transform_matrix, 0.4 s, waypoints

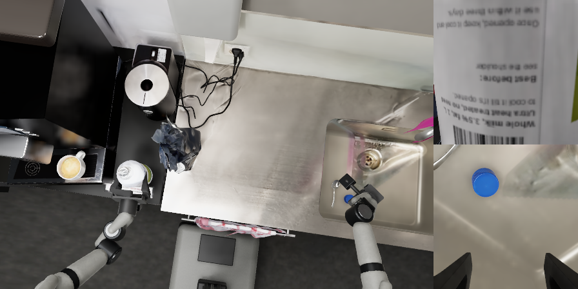R 436 -497 178, 11 -28 -95, 75 -61 26, 51. L 397 323 334, 98 6 -20, -7 100 -1, 73. Camera 350 40 1465, 16 2 -99, 15 -99 0
right matrix: 0.651 0.752 0.108 0.436 0.746 -0.606 -0.277 -0.497 -0.143 0.261 -0.955 0.178; gripper: 0.051
left matrix: -0.199 -0.068 0.978 0.397 -0.020 0.998 0.065 0.323 -0.980 -0.006 -0.200 0.334; gripper: 0.073

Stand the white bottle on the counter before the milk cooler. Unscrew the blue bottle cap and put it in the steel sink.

right matrix: 0.653 0.750 0.100 0.437 0.744 -0.612 -0.268 -0.499 -0.140 0.250 -0.958 0.217; gripper: 0.052
left matrix: -0.221 -0.145 0.965 0.440 -0.035 0.989 0.141 0.338 -0.975 -0.002 -0.223 0.322; gripper: 0.058
